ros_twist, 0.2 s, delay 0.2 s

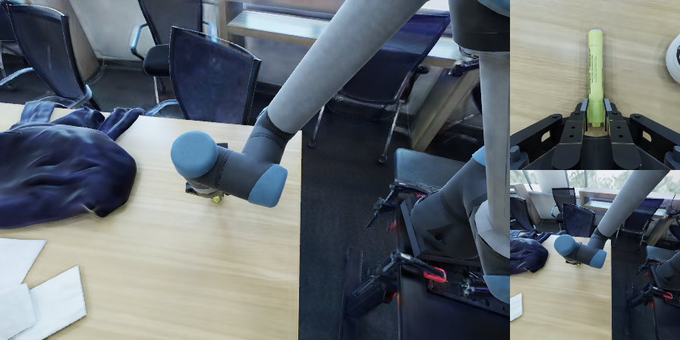R 552 -40 24, 7 -37 -93, -98 -20 0, 16. Camera 393 330 576, 9 -64 -76, -99 -15 1

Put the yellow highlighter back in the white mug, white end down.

twist: {linear: {x: -0.058, y: -0.012, z: 0.188}, angular: {x: 0.06, y: 0.01, z: 0.00}}
gripper: {position: 0.000}
